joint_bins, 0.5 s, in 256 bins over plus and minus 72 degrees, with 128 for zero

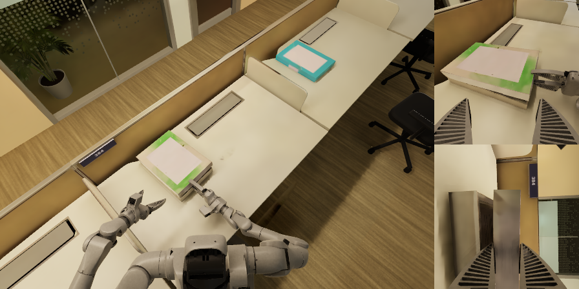R joints -45 -44 -61 -108 -58 -12 -14, 465 108 94, 68 73 -8, 8 3 100, 45. L joints 118 42 -74 -158 -80 57 -5, 346 290 234, 68 -29 -67, -39 -92 0, 119. Camera -90 -42 1452, 52 0 -86, -3 -100 -1

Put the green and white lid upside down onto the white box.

127 126 128 127 127 127 128 0 128 128 128 128 128 128 128 255
